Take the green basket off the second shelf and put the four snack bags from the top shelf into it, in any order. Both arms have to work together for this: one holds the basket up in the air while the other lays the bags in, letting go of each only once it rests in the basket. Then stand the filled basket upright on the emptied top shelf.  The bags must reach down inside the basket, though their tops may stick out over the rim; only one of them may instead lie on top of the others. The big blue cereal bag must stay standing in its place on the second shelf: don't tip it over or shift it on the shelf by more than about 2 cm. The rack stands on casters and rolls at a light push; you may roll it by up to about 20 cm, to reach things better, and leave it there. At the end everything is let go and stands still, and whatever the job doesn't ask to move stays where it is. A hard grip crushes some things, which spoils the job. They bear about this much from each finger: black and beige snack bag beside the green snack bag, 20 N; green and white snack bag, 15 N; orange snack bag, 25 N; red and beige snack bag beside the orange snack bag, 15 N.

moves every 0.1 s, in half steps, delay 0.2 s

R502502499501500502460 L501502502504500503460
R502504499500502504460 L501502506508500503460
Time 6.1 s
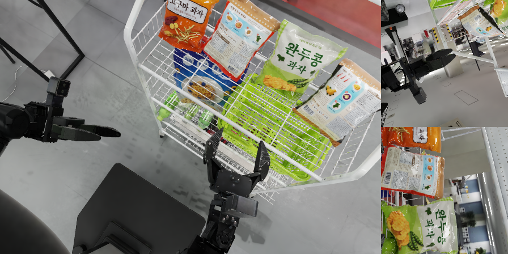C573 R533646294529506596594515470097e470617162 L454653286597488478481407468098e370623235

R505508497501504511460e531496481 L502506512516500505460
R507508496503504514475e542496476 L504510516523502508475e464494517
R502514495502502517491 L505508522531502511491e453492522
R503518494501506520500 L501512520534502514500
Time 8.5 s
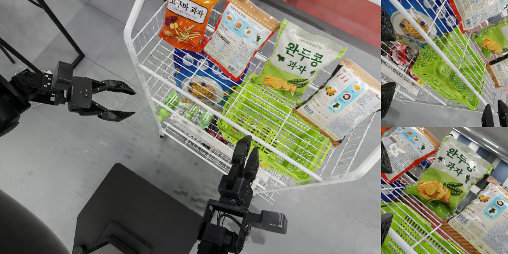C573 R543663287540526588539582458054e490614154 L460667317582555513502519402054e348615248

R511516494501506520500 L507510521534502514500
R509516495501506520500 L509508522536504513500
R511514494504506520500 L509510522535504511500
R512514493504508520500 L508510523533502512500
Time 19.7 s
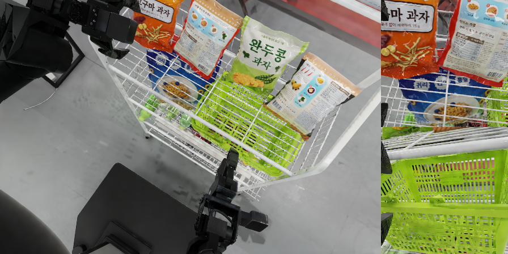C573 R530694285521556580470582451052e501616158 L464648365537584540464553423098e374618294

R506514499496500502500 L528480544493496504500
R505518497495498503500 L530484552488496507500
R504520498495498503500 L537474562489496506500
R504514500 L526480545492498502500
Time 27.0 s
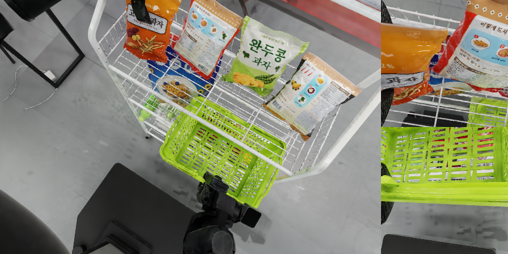C573 R510714264488594532452523415007e504619165 L472653377513599490461496408065e405590324

R463498456497490499495 L481504469486500507489
R457498457498484496495 L479502459481500508489e489480513
R464498469499488498495 L484502474487498505489e485476515
R459500474500482496495 L481500485492500506489
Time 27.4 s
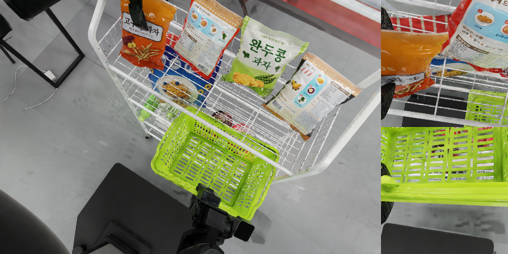C573 R502714255487595530457522412007e502615158 L469654369509597477462483409052e405589325

R454500477501470493495 L482500474489500508489
R434502474499462494495 L483502473488500507489
R433504476498462492495 L488504481491500505489e489482510
R436504486499462489495 L488502490496498502489e488478511
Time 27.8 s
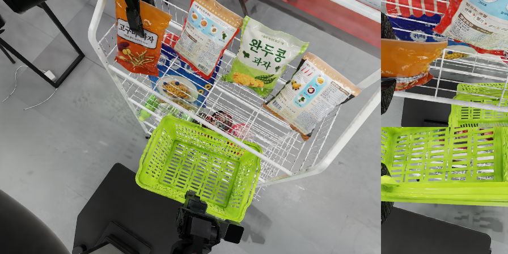C573 R493715249486595526475522406007e503613155 L466653364505596471462475411044e403586326

R439504491499460489495 L488502499499498503489
R448508500501462488495 L491504500499500503489
R456512507501464486495e494514519 L495504498499500503494
R463514520505464484495e488520524 L496504497501500502494e496480509
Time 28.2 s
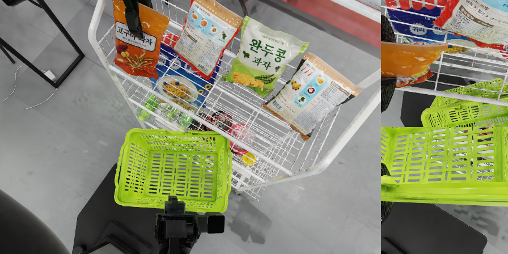C573 R480717246488597521507522403007e503614157 L465653363505595469463473411040e402583328

R463514529507466483495 L496504497500500500494e492476511
R467516531506466481495 L494500501499500503504
R466516529504466482495 L494498501
R469514527505468484495 L495488498503500501500
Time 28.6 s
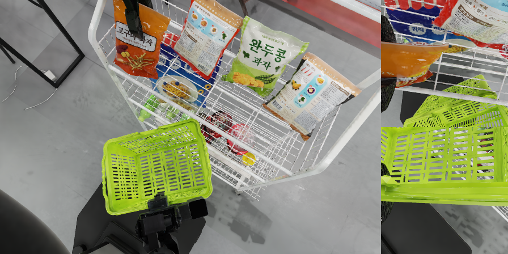C573 R475720250495597522531522407007e502617162 L465653363505595469463473411041e401580329

R475512525504472486495 L498478496e480470513
R482508518504482491495 L498466496507500496500e470462516
R490504515503490496495 L494458501510500497500
R493502508501494497495 L497466499507502496500
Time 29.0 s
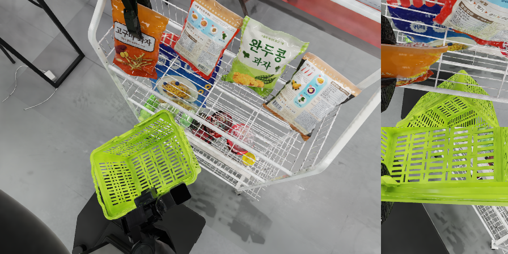C573 R470723254501597524550520416007e501621167 L465650362505596471463475410041e398578330

R497500508 L496476497505500497500
R498498505 L497478499505500497500e480470508
R500498504 L498478501505500497500e482464509
R499498503 L495478503506500499500
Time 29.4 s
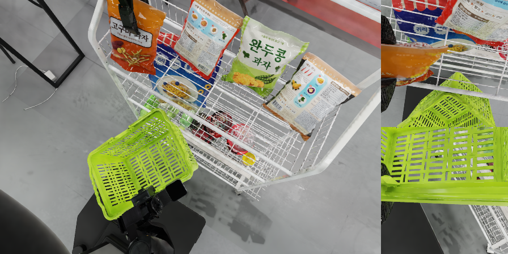C573 R469723255501597524553520417007e501621169 L464645361507597475462480410041e393574332

R499498503 L496482502
R499498503 L497484499504500498500
R499498503 L497484499505498497500
L498488501e489476506
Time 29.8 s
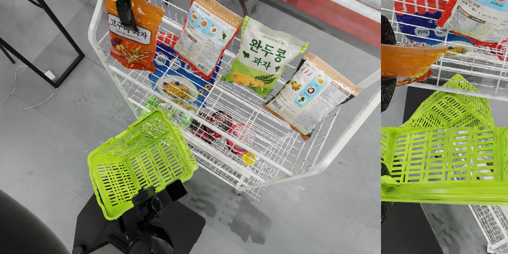C573 R469723255501597524553520417007e501621169 L464641361508597478462483409041e391570333

L499492503e496476505
L497494504
hold
hold
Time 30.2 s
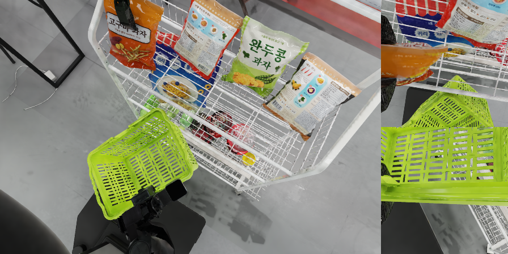C573 R469723255501597524553520417007e501621169 L464640361509598480462485409041e390568333

hold
hold
hold
hold
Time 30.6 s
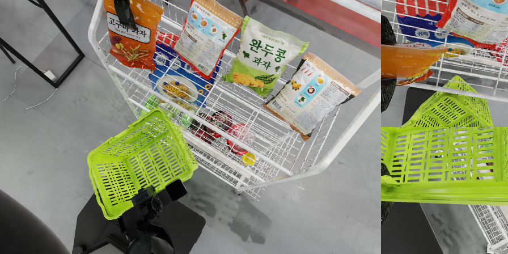C573 R469723255501597524552520417007e501621169 L464640361509598480462485409041e390568333

hold
L506498490502504499500
L512496480504506495500
L517492455510512488500
L517492437512516485500
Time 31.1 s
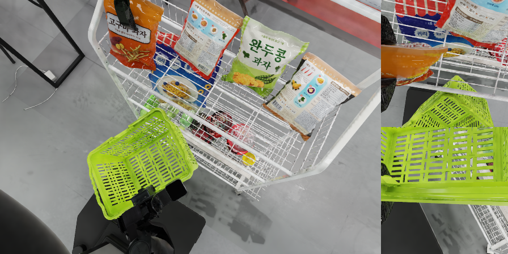C573 R469723255501597524552520417007e501621169 L465640360510598482460487409041e388568333

L507494424512520485500
L498496424512520485500
L493498431511518487500
L485500433511516487500
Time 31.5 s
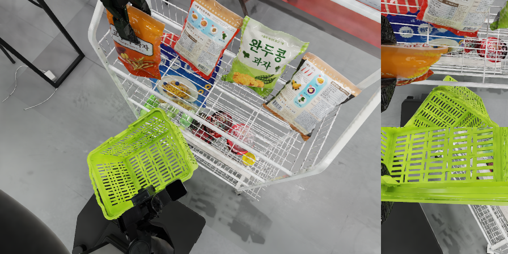C573 R469723255501597524552520417007e501621169 L467638347519598490448501414041e379571332

L480500432512518485500
L474500430512518485500
L475502427511518487500
L475502427511516487500
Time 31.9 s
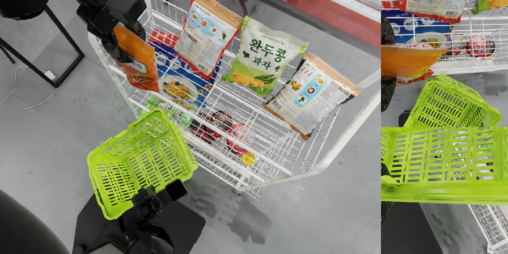C573 R469723255501597524552520417007e501621169 L464637333528596496439515422041e368573328

L476502429513516486500
L475508432511516487500
L476514429510516488500
L477516431510514488500
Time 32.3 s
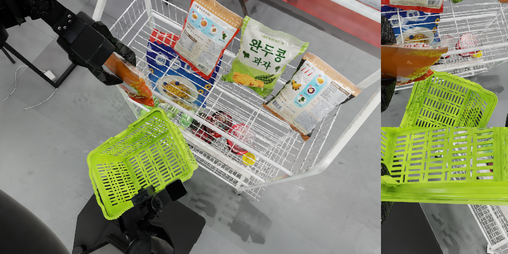C573 R469723255501597524552520417007e501621169 L460638319538593501433528432041e357574323

L477526431507512492500
L477536431505512493500
L477540431505512493500
L482528453503506496500
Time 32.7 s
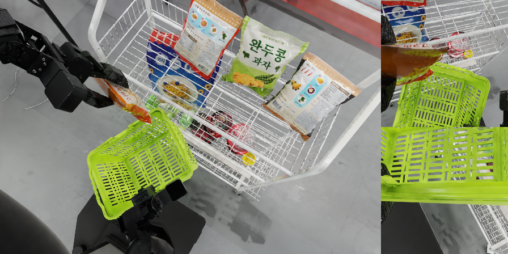C573 R469723255501597524552520417007e501621169 L456642306546589505430540441041e349575318

L484530452501506497500e486520482
L487536450504508495500
L476550429503508496500
L482534448501506497500
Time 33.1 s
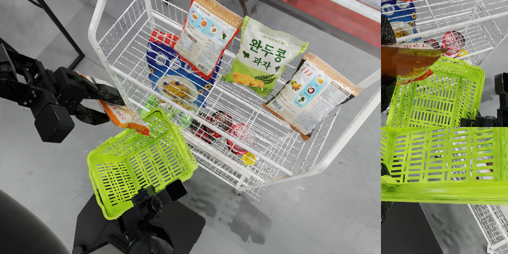C573 R469723255501597524552520417007e501621169 L453648297550586506429545447041e345578314

L480536445499506498500
L486536448504508495500
L478550428501510497500
L484536448501506497500
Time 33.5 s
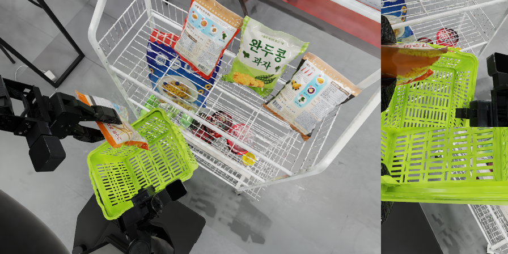C573 R469723255501597524552520417007e501621169 L451654289553585507428549451040e343581311

L480538449500506500500e489524474
L483544450504506495500e486526469
L474556437501506497500
L472560442499506498500
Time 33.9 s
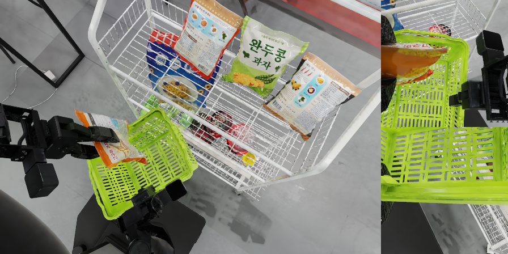C573 R469723255501597524552520417007e501621169 L448662278557582507428554456040e341586306

L473562453499506498500
L472558465
L473560471
L474564477
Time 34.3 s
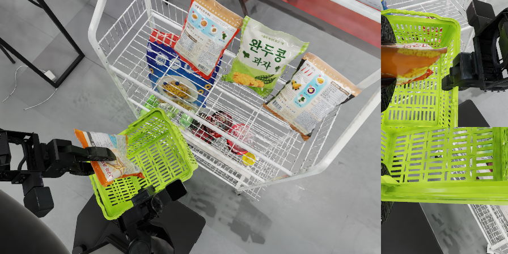C573 R469723255501597524552520417007e501621169 L443674271558581506428555458040e340589303

L475560482
L478558484e497516481
L480564483e499522480
L478560484
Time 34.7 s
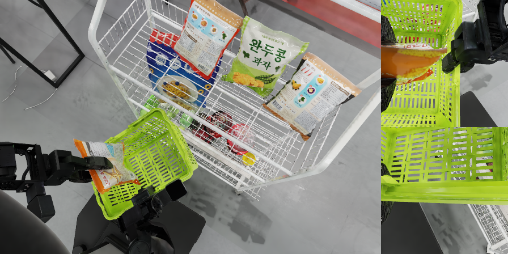C573 R469723255501597524552520417007e501621169 L439684268558581506427555458040e340591301

L483560484
L489564483
L491556487
L496556488
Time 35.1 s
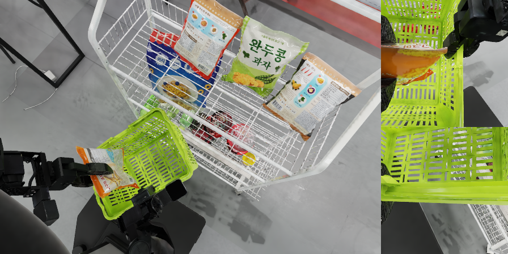C573 R469723255501597524552520417007e501621169 L435697266558582506427554458040e341595298

L499556489
L496554488
L500530491
L501524493
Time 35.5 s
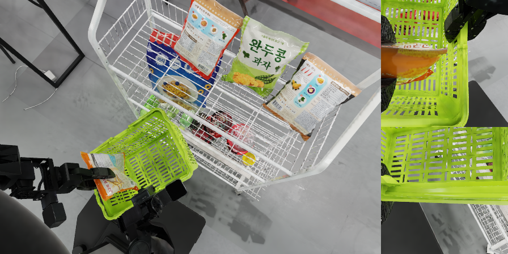C573 R469723255501597524552520417007e501621169 L434708264558582506427554458040e344599297

L501526493
L499528494
L501522493
L502516495
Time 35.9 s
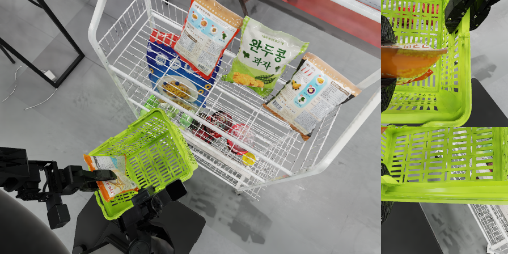C573 R469723255501597524552520417007e501621169 L434714263557582506427554458040e346602295

L502512495
L502512495e500508487
L501512493e500510487
L499514494
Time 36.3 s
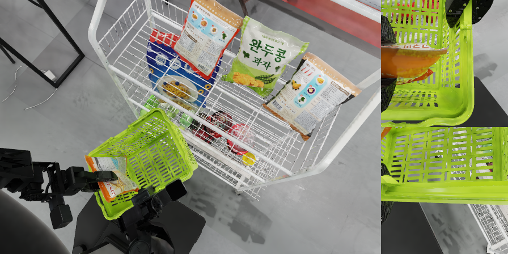C573 R469723255501597524552520417007e501621169 L434716263558582506427554458040e347604295

L502512495
L503506496
L502500495
L502500495
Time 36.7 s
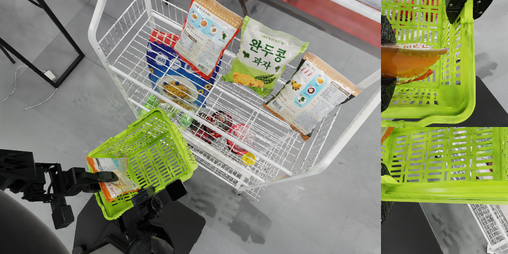C573 R469723255501597524552520417007e501621169 L434718263557582506427554458040e347605293

L502500495
hold
hold
hold
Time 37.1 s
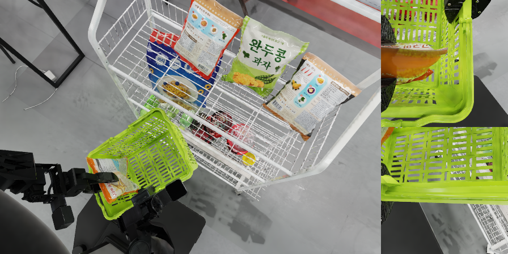C573 R469723255501597524552520417007e501621169 L434718262557582505427554458040e347605293

L503506501
L504510503
L504512503
L505512504
L506514503
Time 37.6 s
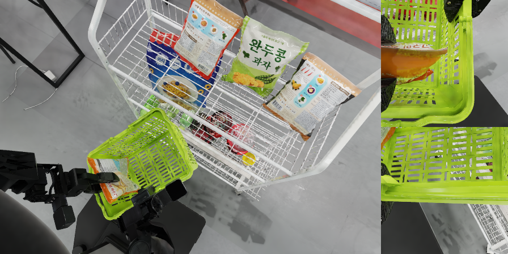C573 R469723255501597524552520417007e501621169 L434720262558582505427554458040e348606293

L505514504
L506512503
L505512504
L507512505
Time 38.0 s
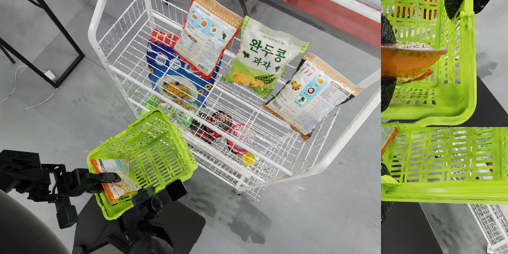C573 R469723255501597524552520417007e501621169 L435723262558582505427554458040e349608292

L505514506
L507512505
L500500500
R496498500 L500500500
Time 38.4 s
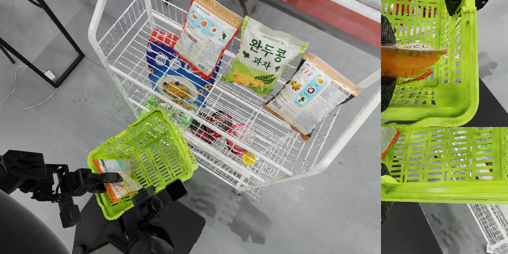C573 R469723255502597524552519417007e501621169 L436725262558581505427554458040e350609292

R496498500
hold
hold
hold
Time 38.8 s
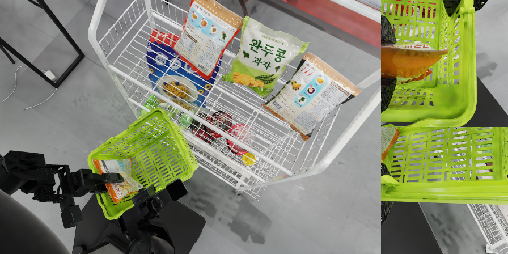C573 R469723255502597524552520417007e501621169 L437725262558581505428554458040e351609292

L496502502500500500522
L496502502500500500522
L498502501500500500517
R509500504 L496502500498500501507
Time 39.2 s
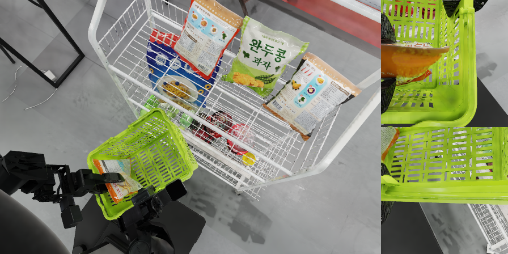C573 R468723255500597524553520418007e501621169 L437725263558581505428555458057e351609292

R512500505 L495502498
R510500506 L495502498
R509500504 L495502498
R509500504 L494502497
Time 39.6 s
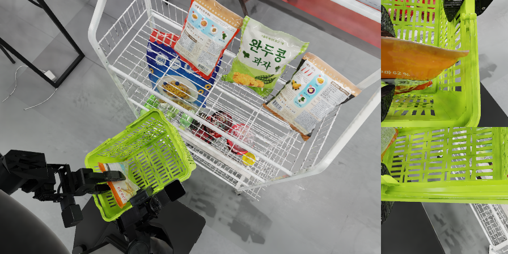C573 R468723255500597524553520418007e501621169 L437724263559581505428555458059e351609292

R508500503 L494502497
R506500503 L494504497
R506500503 L493502495
R506500503 L491500496
R506500503 L486490494
R506500503 L483482493
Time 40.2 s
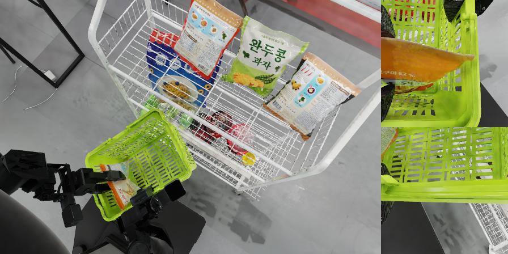C573 R468723255501597524553520417007e501621169 L437724263559581505428555458060e350608292

L474462489
L468444487
R493502495 L470424491499500498538
R493502495 L476414497499500498537
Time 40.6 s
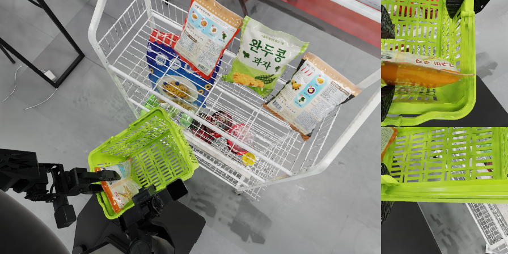C573 R470723256502597525552520417007e501621169 L431716262557582505427554458064e345602294

R495502494 L496412514500498500529
R495502496 L512414532500496500513
R498502496 L544414554499494498500
L559420569500492500500
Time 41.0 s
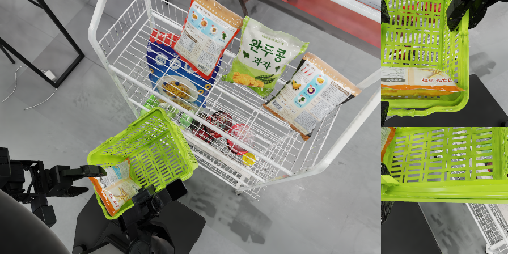C573 R469723256502597524552520417007e501621169 L429700265555583505427552456098e339594297

L573420579502490499500e503488514
L572420577501490497500e507494514
L572420577501490497500
L572420577502492499500
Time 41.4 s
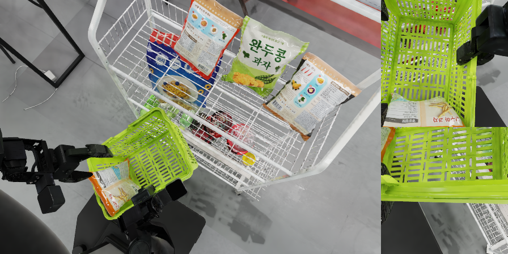C573 R469723255501597524552520417007e501621169 L439687277553584508428550451098e339591300

L579416578503492496500
L579416576503492496500
L576418575501492497500
L576416575501494497500
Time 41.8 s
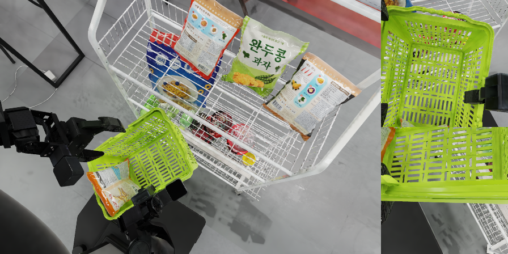C573 R469723255501597524552520417007e501621169 L451674292550586511430547446098e345591305

L578416579504492498500e554518530
L579418581505492497500e561520531
L572436568502492495500
L560452563503492496500
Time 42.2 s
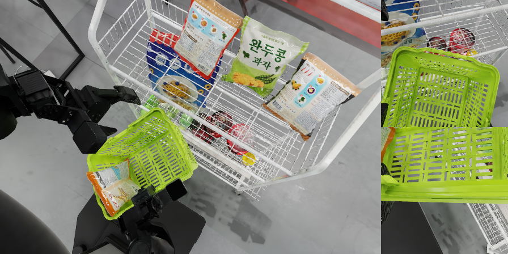C573 R469723255501597524552520417007e501621169 L463660306547587513432545442098e355594312

L554462560502492499500
L539472536
L540478538503496496500
L546484544501494497500
